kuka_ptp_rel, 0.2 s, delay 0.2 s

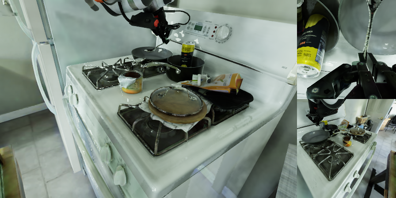R joints 10 36 12 -78 -24 143 25, 810 250 149, 52 3 -85, -12 99 -4, 12. Camera 230 -361 348, 53 66 -53, 79 -61 4

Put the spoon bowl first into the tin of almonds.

PTP_REL {A1 2.72, A2 -3.80, A3 -5.64, A4 -6.47, A5 -7.33, A6 6.34, A7 9.78}
GRIP(0.0)
